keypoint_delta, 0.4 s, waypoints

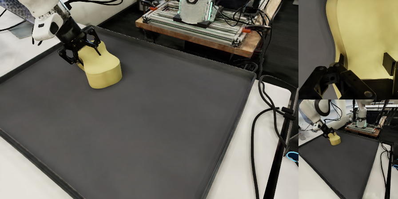R -235 406 599, 28 94 17, 80 -33 50, 66. Camera 465, -4 72 69, 100 6 0

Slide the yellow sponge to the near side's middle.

R638510520505498508501499497
